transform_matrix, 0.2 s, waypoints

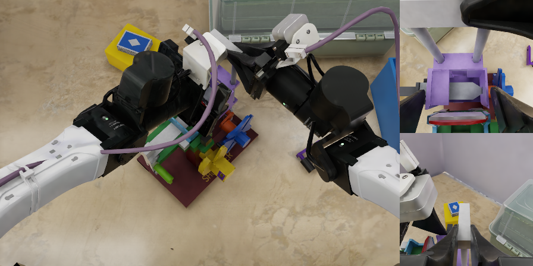R 377 -47 273, 71 70 8, 70 -71 2, 16. L 361 0 171, 64 -62 -45, -70 -72 0, 90. Camera 1 1 849, 38 1 -93, 0 -100 -1
right matrix: -0.078 0.704 0.706 0.377 -0.042 -0.710 0.703 -0.047 0.996 0.025 0.085 0.273; gripper: 0.016
left matrix: 0.326 -0.696 0.640 0.361 -0.314 -0.718 -0.621 0.000 0.892 0.002 -0.452 0.171; gripper: 0.090

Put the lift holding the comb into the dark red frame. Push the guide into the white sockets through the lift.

right matrix: -0.073 0.707 0.703 0.376 -0.042 -0.707 0.706 -0.045 0.996 0.022 0.081 0.272; gripper: 0.013
left matrix: 0.325 -0.696 0.640 0.361 -0.313 -0.718 -0.621 0.000 0.892 0.002 -0.452 0.171
